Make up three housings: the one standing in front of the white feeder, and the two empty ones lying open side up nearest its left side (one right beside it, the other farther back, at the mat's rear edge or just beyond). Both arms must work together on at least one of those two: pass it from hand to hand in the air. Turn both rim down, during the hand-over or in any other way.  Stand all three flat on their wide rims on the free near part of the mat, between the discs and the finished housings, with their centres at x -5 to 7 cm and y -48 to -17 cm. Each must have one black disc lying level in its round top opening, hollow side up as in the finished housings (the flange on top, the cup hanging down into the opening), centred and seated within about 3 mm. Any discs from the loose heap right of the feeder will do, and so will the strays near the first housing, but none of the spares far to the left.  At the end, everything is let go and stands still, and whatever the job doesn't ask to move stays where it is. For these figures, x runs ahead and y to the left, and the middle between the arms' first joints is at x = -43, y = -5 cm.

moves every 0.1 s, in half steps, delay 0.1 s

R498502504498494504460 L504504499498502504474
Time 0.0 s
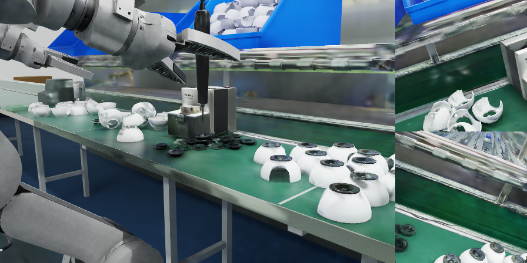C512 R505504412570533563571467438119e370474319 L419506507570535562555530422119e278447451

R497504508497488508460 L507510499497506505473
R496502514494480511461 L514512495494510508489
R495502518492476515486 L514520495492512512500e502514499
R494500521493472517495 L522520494492516515500e507524508
R496496525493470517500 L521522500490516516500
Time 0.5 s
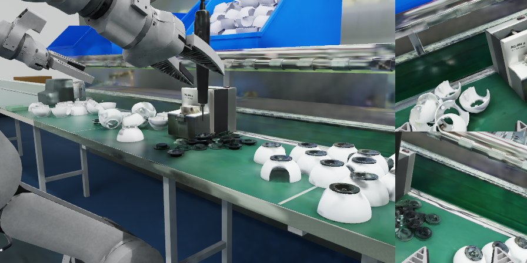C512 R503507415555544571584473452059e383486318 L422510506572544554546529416091e279448453

R497498527492470515500 L526520499490518516500
R497500527490470516500 L527522497492518518500
R497506527488470516500 L526522499492518518500
R498508528486472515500 L527520500492518518500
R498512528484472512500 L525520502492518518500e543480582
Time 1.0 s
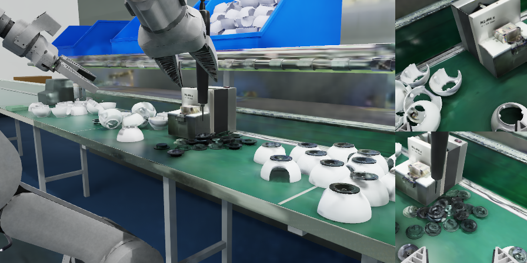C512 R499510421525558578597486479060e422502317 L427517504570560538528525407091e285451465

R497516530480472510500e667466484 L525518504493518517500e546464582
R489524536475472508500e666450492 L524522500492520518500
R495530534471476504500 L524524500492520518500
R496530538470478502500 L524522503492518518500
R498526540469480501500 L523524499490518519500
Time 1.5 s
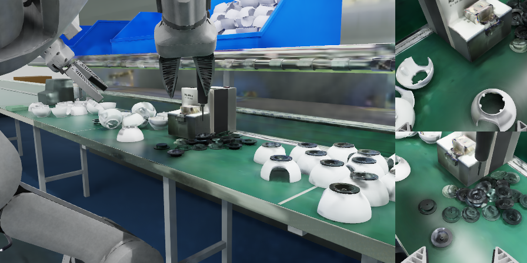C512 R494517430499574567600496506060e460493317 L432524503564574520509519402091e297443484

R506528540465484494500e674344531 L524522500492518518500
R500540543458482492500e677332568 L525524502492518518500e578440552
R513544542454484487500e676322609 L526522499492518518500
R534534539453488480500e659322635 L531506510495518515500
R548520527462496481500e625340614 L534484521498514507500e547516541
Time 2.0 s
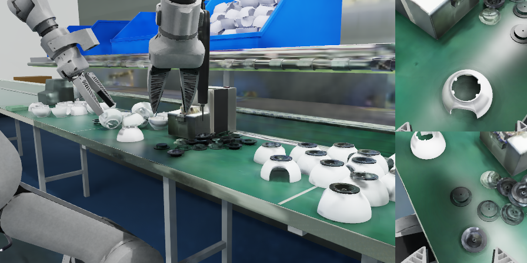C512 R484527441486586550597501525060e489474328 L435535499552585503492508401091e313433497

R551516524460496479500e607344624 L539478527498514507500e548538543
R554512525463496479500e590354629 L542478527500512506500e550554541
R554506527466496479500e570368628 L544476520498512504500e551550537
R549500529472494480500e552386617 L543472515500510503500e544534528
R548486527483496480500e533410583 L532476515
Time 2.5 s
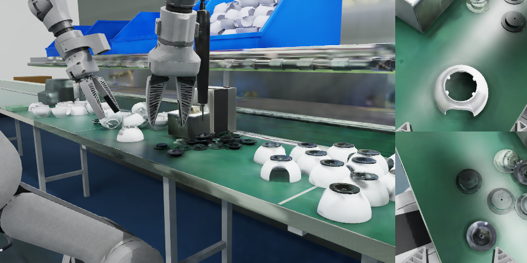C512 R483536444487595528595504530060e503457347 L438537500544590494482502402091e322441504

R536476535495496486500e518442556 L519486510502502499500
R512488529498496494500 L507500502498504501500
R500502518496498498500 L506502500
R499508508493498498500 L507500502498502501500
R498508504493498498500e504466526 L506502500
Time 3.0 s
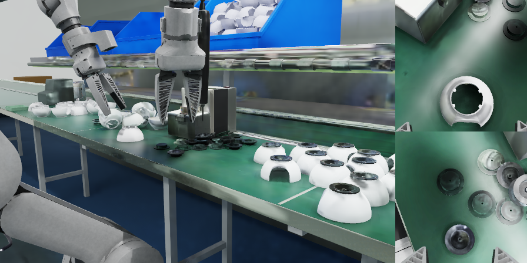C512 R487535449494598521595499532060e507446361 L441536501543590492479502402091e327443507

R497506505493498498500e506460524 L507500502498502501500
R506492522499498496500 L504502502498502504500e515488508
R502496514 L505498503e512484508
L511486512
Re501482502 L505492506
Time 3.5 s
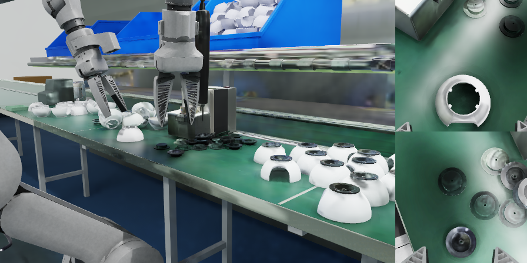C512 R487536451494598517594499534060e508442366 L442537501541591491478500402091e330443508

Re501482502
R504494507
hold
hold
hold
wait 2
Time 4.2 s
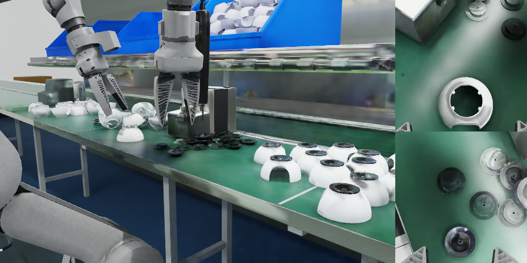C512 R487536451495598517594499534060e508440366 L442536501541591491478500402091e330442508

hold
hold
R500520500 L506514498
R498538501 L512526495
R497554500 L522538491
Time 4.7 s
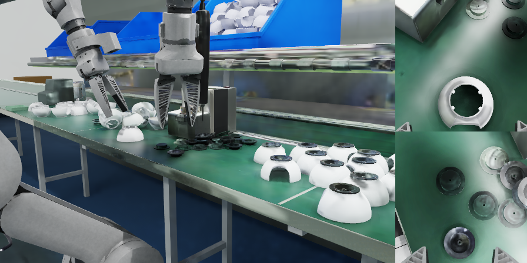C512 R487538451495598517594499534060e508440366 L443538501541591491478500402091e331443509

R497556500e498502504 L522544489
R496544498e500490506 L518534490e515514505
R503518513 L515528492e514506504
R502516509 L518518500
R503518503 L517518498
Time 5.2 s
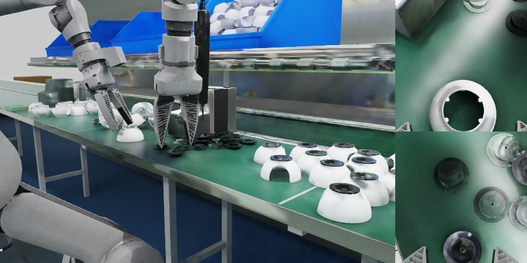C512 R486549451494598517594500534060e508441367 L446547499540591491478500402091e335448510

R500516500e501488507 L513516497
R500514500e502482509 L510514496
R505502512 L509512498
R504504507 L506510498e507492505
R501508502 L506510498e507488505
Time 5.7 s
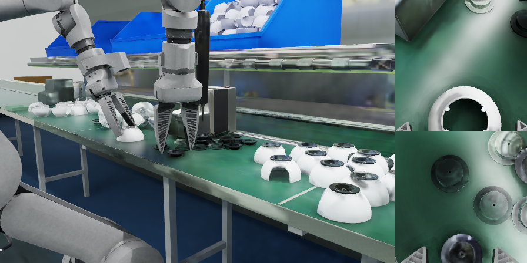C512 R486552452494598517594500534060e508440368 L448551498541591490478500402091e337451510

R500510500 L511500509
R500510500e499490508 L510504505
R500508500e501486507 L506506500
R504496507 L504502499
R503498503
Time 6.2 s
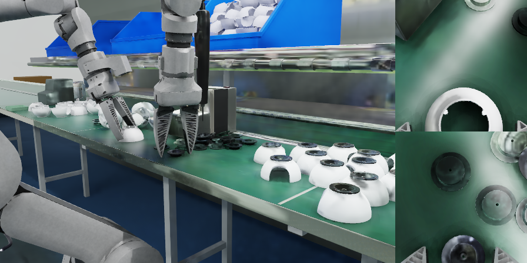C512 R486554451494598516594500534060e508439368 L450553498541591491478500402091e338450511

R501500502500498500495 L501500502500502500495
R501500502500498500495 L503500500500502500495
R503500500500500500493 L503498500502500499493
R502500499500500500493 L500500500500500500493
R500500500500500500493 L499502496497502500493
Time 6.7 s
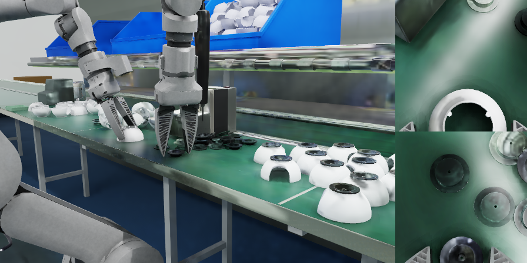C512 R486554452494598516594500534050e508439369 L450553498541591491478500402082e339450511

R500500500500500500493 L499502498500500500493
R500500500500500500493 L500498503502500499493
R500500500500500500493 L499500498500500500493
R500500500500500500493 L498502501500500500493
R500500500500500500493 L500502500500500500493
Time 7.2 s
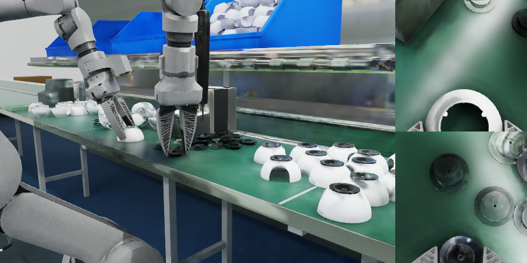C512 R486554452494598516594500534038e508439368 L450553498541591491478500403068e338450511

R500500500500500500495 L500502500500500500493
R500500500500500500495 L500500500500500500495
R500500500500500500507 L500500500500500500495
L500500500500500500507
hold
